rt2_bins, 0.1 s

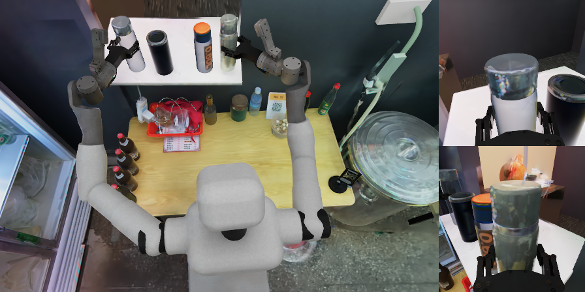R 652 -53 632, 68 73 -8, 73 -68 0, 65. L 681 321 643, 93 -36 -8, -37 -93 0, 66. Camera -133 44 1348, 45 -3 -89, -8 -100 0

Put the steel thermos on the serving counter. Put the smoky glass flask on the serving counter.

0 128 129 127 128 128 128 173 128 128 127 128 128 128 168
